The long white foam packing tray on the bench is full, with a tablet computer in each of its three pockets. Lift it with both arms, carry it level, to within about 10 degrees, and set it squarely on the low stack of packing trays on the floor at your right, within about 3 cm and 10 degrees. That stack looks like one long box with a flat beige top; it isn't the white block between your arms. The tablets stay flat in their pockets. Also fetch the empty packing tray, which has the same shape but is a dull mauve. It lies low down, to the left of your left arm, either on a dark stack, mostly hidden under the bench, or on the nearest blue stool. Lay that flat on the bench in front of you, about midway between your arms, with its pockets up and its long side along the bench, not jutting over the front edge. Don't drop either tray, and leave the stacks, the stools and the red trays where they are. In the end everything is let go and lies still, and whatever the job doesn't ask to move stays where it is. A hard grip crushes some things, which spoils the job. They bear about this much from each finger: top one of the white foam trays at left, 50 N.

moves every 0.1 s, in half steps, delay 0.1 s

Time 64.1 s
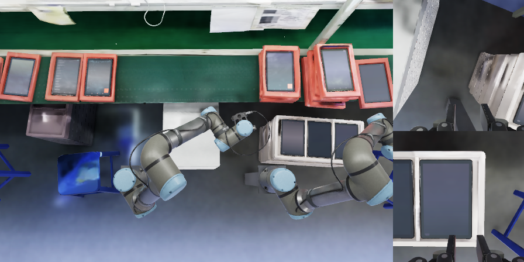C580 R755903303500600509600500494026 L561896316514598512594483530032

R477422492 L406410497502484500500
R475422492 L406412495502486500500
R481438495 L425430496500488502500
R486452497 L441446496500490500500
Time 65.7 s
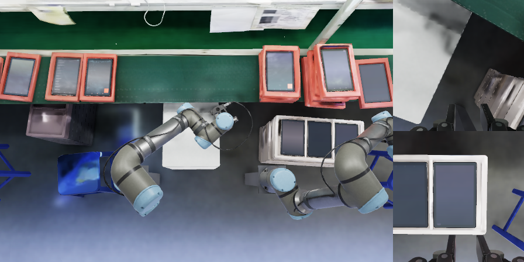C580 R750885301500600509600500494026 L534875324511598515588484544032

L416500638498486501500
L394500653498484501500
L370502663498484501500
L346502670497482503500
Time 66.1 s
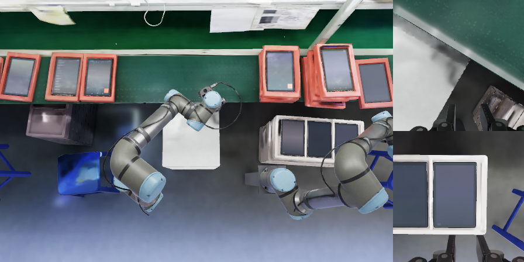C580 R750885301500600509600500494026 L514875354508599515583485554032

L323502672495480503500
L295500667496478501500
L271500659496478499500
L245502645498476500500
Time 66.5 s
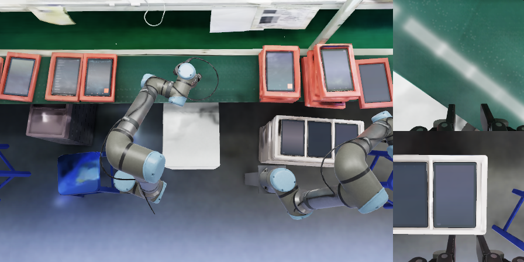C580 R750885301500600509600500494026 L484875381505599513576488563032

L223502629496476499500
L204502605496474499500
L307500561498484500500
L298500542498484500500
